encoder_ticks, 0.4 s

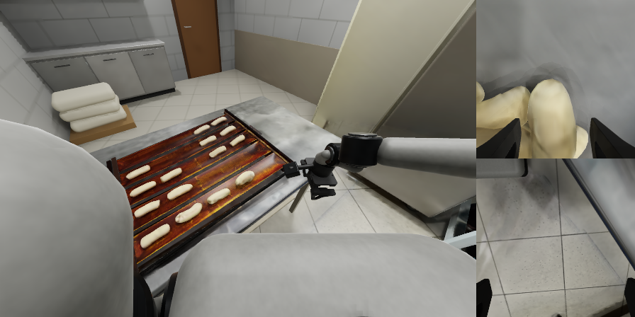R joints -55 74 -73 -140 -7 57 -57, 361 -192 123, 3 -2 -100, 100 -1 3, 89. L joints -69 94 -119 -70 70 14 -32, 86 604 53, 1 -1 -100, -1 -100 1, 46. Torso joints 680. Base. Camera 64 59 568, 69 0 -72, 0 -100 0
1427,2889,1212,450,1969,2698,1394,89,1258,3119,693,1248,2839,2209,1682,46,680,0,0,2048

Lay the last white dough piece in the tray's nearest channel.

1427,2889,1212,450,1969,2698,1394,89,1287,3105,693,1259,2859,2188,1691,46,680,0,0,2048
